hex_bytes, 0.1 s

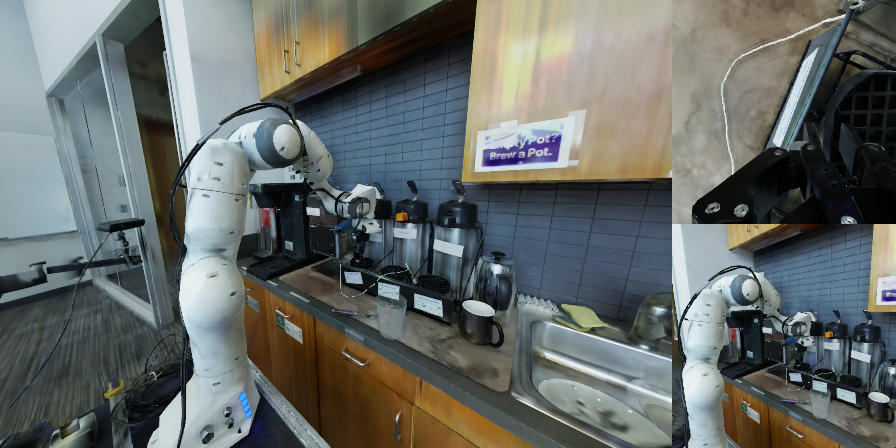R 92 348 893, -8 99 13, 34 -9 93, 23. Camera 625, 0 19 98, 100 2 0

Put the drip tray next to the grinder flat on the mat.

8017FF7FB800800800BB5
